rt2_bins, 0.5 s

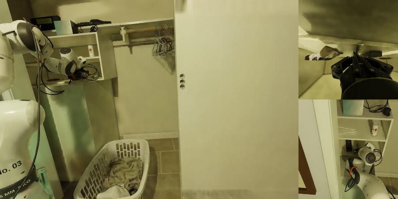R 664 -510 844, 69 -47 -55, 57 82 1, 5. Camera -593 -81 867, 70 -68 -23, -71 -70 -9

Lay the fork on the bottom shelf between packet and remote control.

0 131 126 124 128 128 128 255
